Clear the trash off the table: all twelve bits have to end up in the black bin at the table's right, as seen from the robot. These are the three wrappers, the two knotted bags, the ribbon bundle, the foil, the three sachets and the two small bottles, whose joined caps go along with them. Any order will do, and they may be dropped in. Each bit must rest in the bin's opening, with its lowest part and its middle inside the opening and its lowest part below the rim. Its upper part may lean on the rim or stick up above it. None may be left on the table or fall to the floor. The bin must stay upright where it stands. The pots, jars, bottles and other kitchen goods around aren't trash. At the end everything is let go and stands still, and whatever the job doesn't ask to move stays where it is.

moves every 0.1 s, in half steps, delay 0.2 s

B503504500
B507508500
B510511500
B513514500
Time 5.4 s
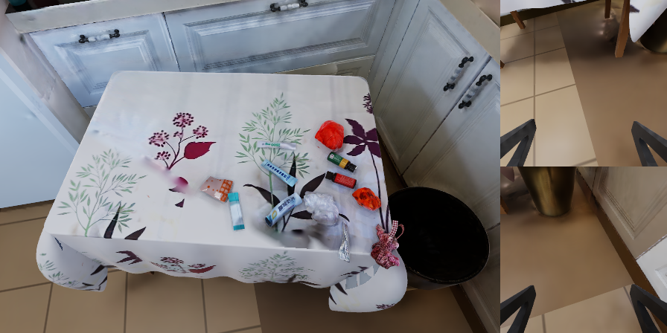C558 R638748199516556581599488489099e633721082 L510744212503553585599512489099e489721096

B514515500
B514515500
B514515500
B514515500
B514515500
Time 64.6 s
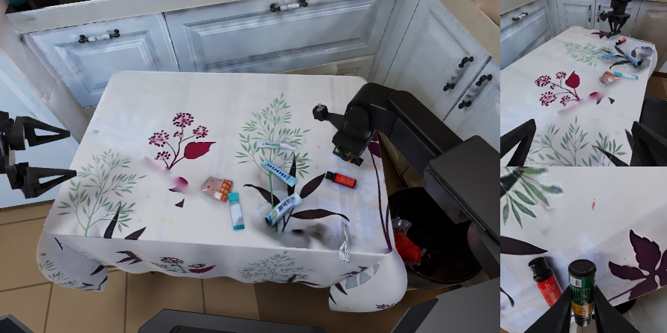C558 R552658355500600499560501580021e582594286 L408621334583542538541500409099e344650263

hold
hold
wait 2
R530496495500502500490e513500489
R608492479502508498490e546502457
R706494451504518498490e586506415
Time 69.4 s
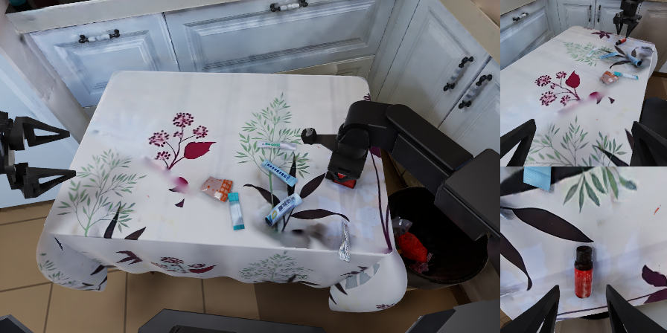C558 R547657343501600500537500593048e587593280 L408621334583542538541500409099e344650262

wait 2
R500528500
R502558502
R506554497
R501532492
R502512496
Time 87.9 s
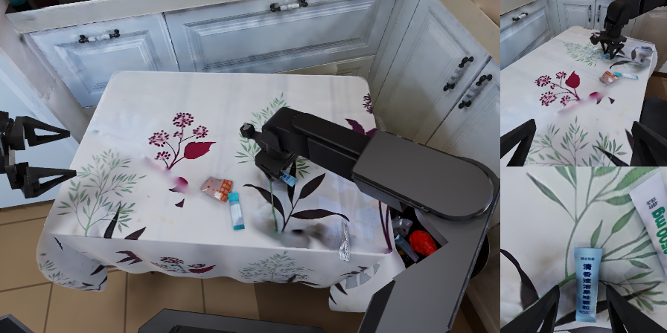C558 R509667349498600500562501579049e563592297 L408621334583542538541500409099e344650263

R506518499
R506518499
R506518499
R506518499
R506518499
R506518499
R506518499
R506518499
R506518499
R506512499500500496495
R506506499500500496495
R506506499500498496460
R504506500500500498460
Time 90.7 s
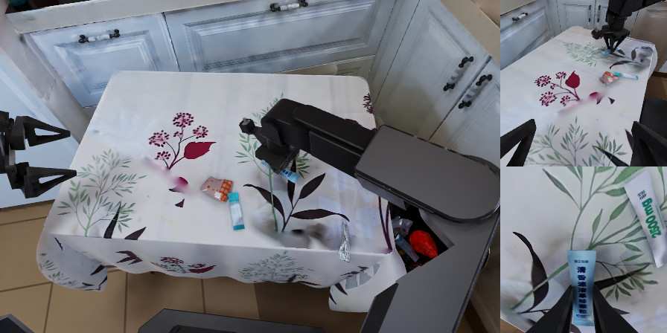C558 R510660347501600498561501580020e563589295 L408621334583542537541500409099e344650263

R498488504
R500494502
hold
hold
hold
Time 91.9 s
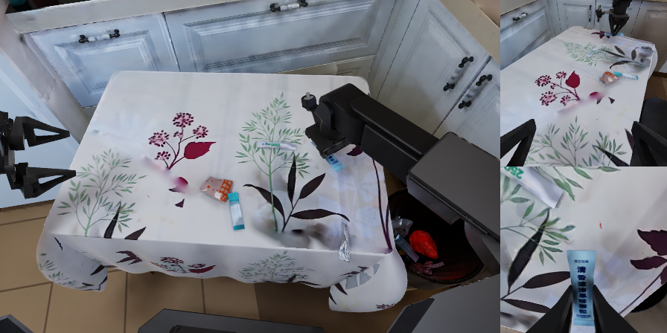C558 R547654353503600504592496540020e580589283 L408621334583542538541500409099e344650263

R748534390495594507490e597544382
R686540395493572509490e571540404
R609532429496544504490e540528440
R543514467498518500490e515510474
R507504491
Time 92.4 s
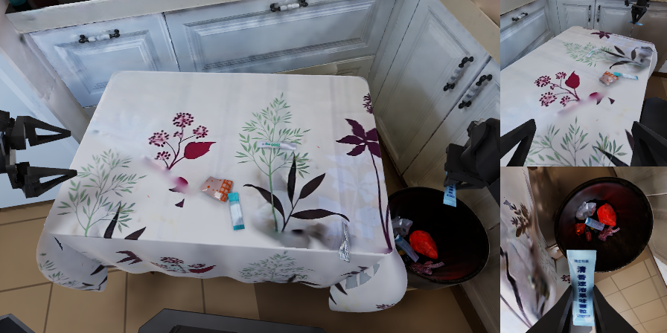C558 R609659332500600501592500460020e605597256 L408621335583542537541500409099e344650263

R500504496
R500506496
R502506496
R500504498
hold
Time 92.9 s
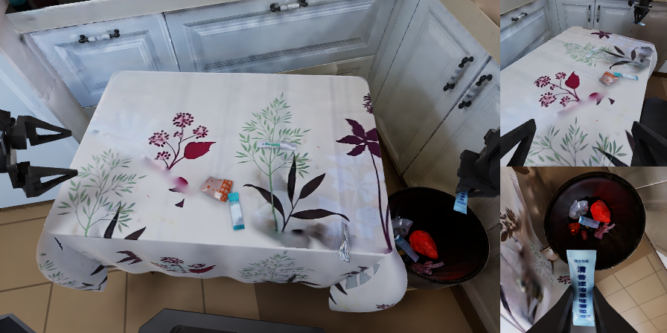C558 R612659330500600500590501456020e607598253 L408621335583542537541500409099e344650263

hold
hold
R500498500500498500530
R500496500500498500530
R500496500500500500525
R500496500500500500505e506510497
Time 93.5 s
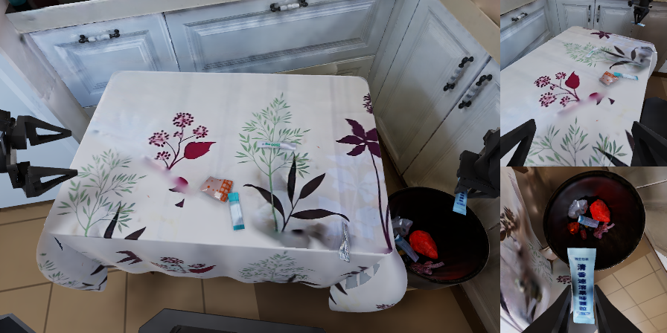C558 R612660330500600500590500456033e607598253 L408621335583542537541500409099e344650263

Re506510497
R496504502
R502512496
R502508496
R504504498
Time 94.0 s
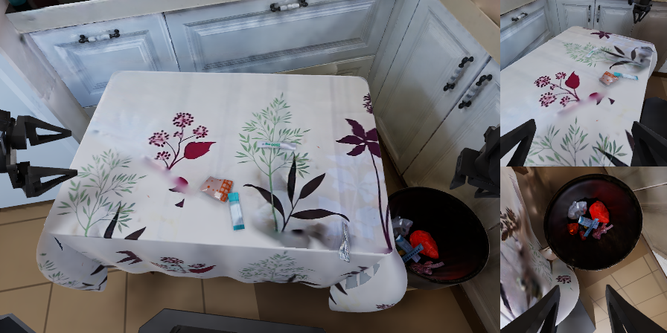C558 R612658330501600500590499457048e607598253 L408621335583542537541500409099e344650263

hold
hold
hold
hold
hold
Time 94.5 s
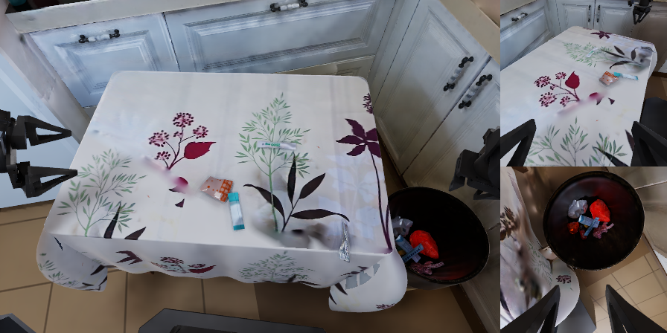C558 R612659330500600500590500457048e607599253 L408621335583542537541500409099e344650263

hold
R486498501e500498500
R454496507502496502500e496496504
R407494510502490504500e493494511
R358492507501482506500e490492519
R323488499500474504500e485490528
R309488480500472502500e481488532
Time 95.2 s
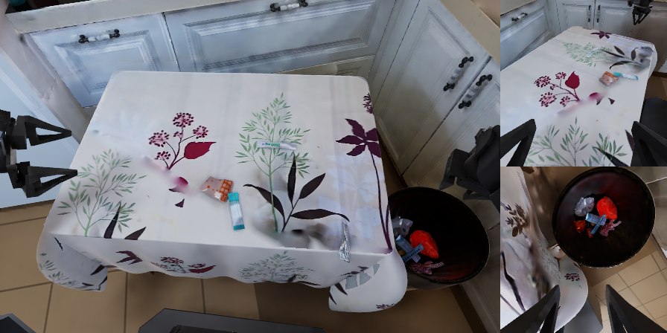C558 R603658330498600501589503455048e607599253 L408621335583542537541500409099e344650263

R312492454500470502500e481488530
R328498432498468498500e481490530
R350500417497470494500e481492532
R376504415497472492500e481494530
R407506417499474492500e485496526
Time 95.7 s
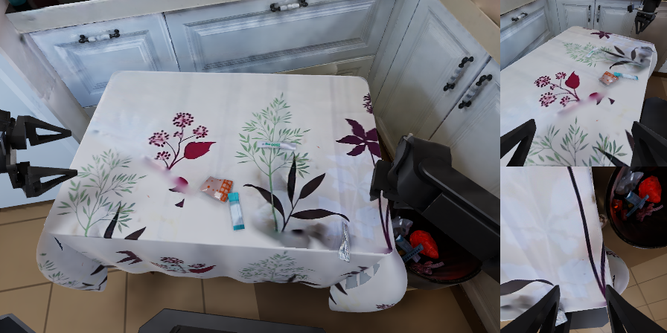C558 R562656321495600501595505469048e604597259 L408621335583542537541500409099e344650263

R435506433499478492500e488496519
R461506456499484494500e492496515
R480504480500490496500e493496509
R491502493
R494500497
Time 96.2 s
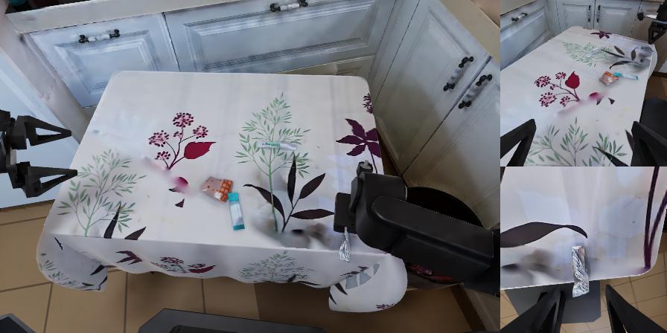C558 R546657306500600500598500482048e601597263 L408621335583542537541500409099e344650263

R494500499
R494500499
R496500498
hold
hold
hold
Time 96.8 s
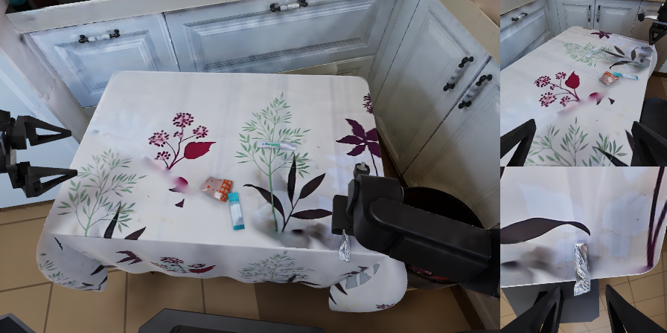C558 R545657306501600500599499483048e601597264 L408621335583542537541500409099e344650263

hold
R500530500
R500558500
R499556494
R501528494
R502510502
R502506502
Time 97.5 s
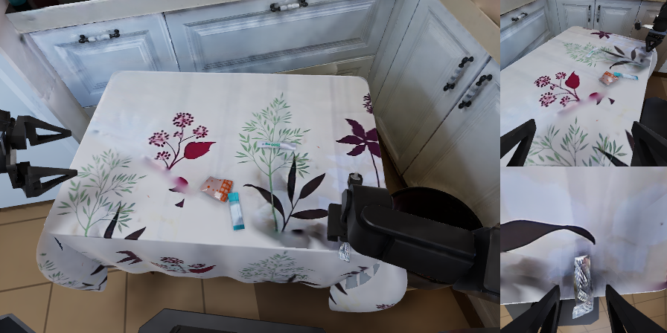C558 R545666305501600499599499484048e601602268 L408621335583542537541500409099e344650263

R502510498
R502508500
R502508500
R504504500500502502460
R504502500500502502460
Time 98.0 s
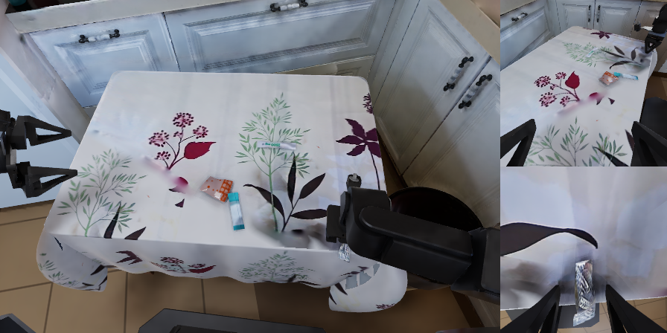C558 R544668306501600499599499484048e602604268 L408621335583542537541500409099e344650263

R504502500500502500468
R506502499500502500484
R506502499500502500485
R506502499500502500486
R504502500500502500486
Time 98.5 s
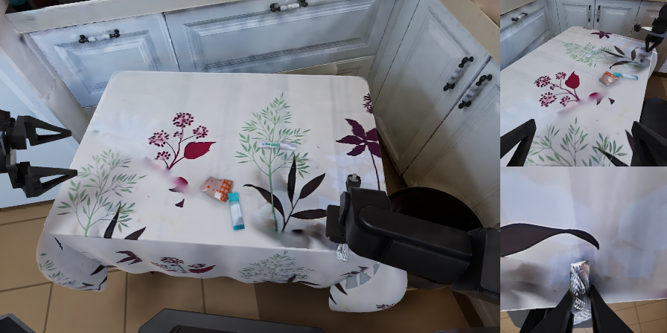C558 R544668306500600500599500484016e602604268 L408621335583542537541500409099e344650263

R502474500
R502448500
R503434508
R501438510
R503466510e491462487
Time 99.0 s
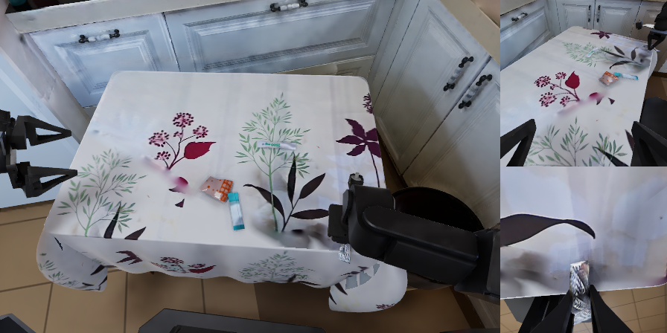C558 R545663304500600498599500484015e602602267 L408621335583542537541500409099e344650263

R501482510e493474493
R503490508
R499492508
R499492508
R499492508
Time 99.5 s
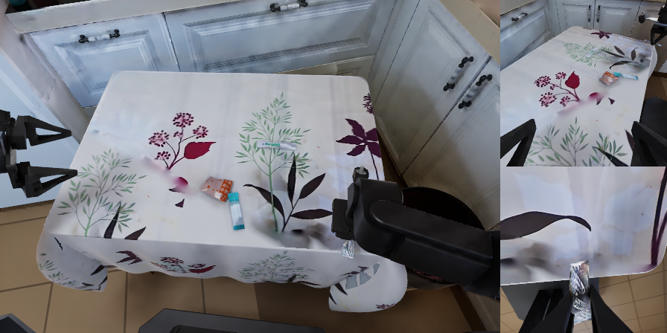C558 R545658304500600499599500484015e601596263 L408621335583542537541500409099e344650263

R499492506
R500494504
hold
hold
hold
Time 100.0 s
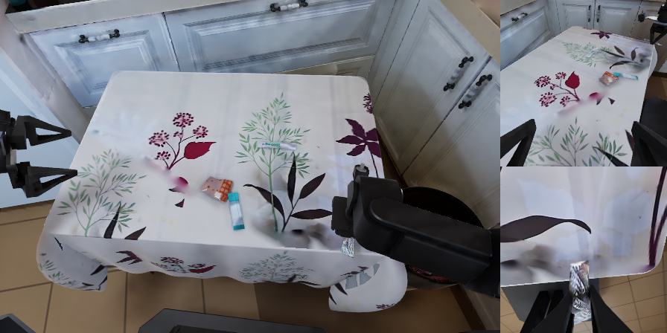C558 R545657305500600500599500483015e601595264 L408621335583542537541500409099e344650263

hold
R505498508500502500490e500500500
R519498524500508502490e504500496
R543498548500518504490e507500489
R575498564499530506490e512502481
R608498575501540506490e517506474
R639500576500546504490e519508472
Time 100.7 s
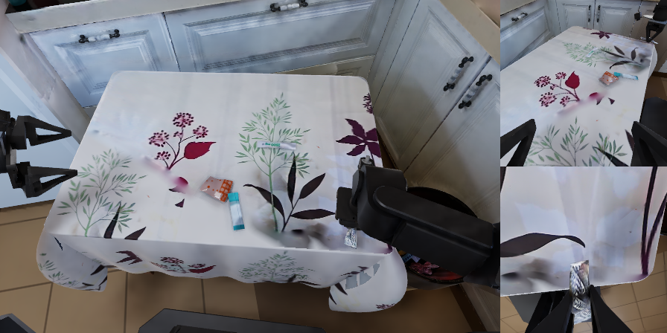C558 R549657312499600499598501478015e601595263 L408621335583542537541500409099e344650263

R660504566500548504490e519508472
R676506552502550502490e519510470
R686508531502548498490e519510472
R678510511500544498490e515510474
R656508496498538496490e514510478
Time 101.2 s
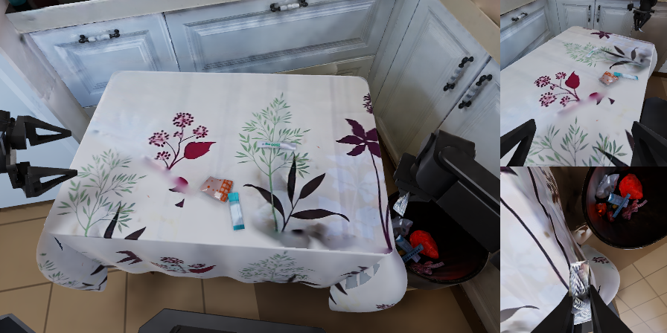C558 R583658328498600500585502447015e604596258 L408621335583542537541500409099e344650263

R626506489500530496490e510508483
R577504488500518498490e509506487
R537502490500510500490e505504491
R512502495
R506502495
